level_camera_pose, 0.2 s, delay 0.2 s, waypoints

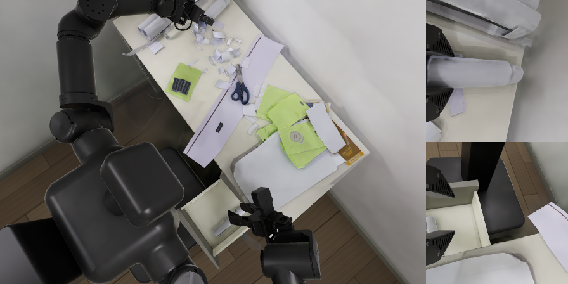R 86 911 -68, -48 86 16, 82 38 42, 49. L -28 965 773, 36 82 44, 77 0 -64, 45. Camera 997, 0 98 20, 100 0 0
R522728233452586516582538542049 L493741443536582544577500436045

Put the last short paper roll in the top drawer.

R531713260458587525578521559062 L494726443537582544576501435026
